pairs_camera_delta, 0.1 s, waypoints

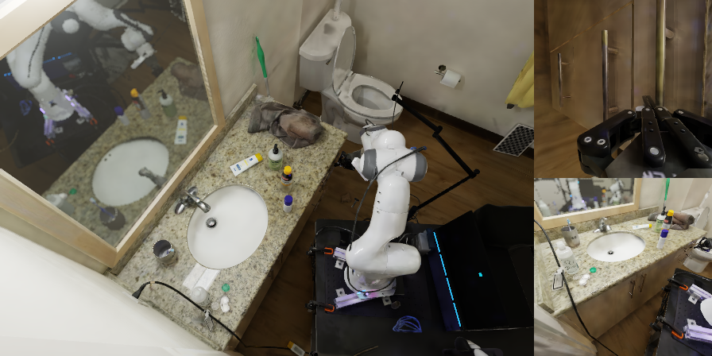R 367 -71 1809, -70 22 68, -63 -65 -43, 0. Camera 1484, -1 -46 -89

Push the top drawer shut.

position x=-10 y=-9 z=+10 rotation rx=+0.9 ry=-1.3 rz=+0.6
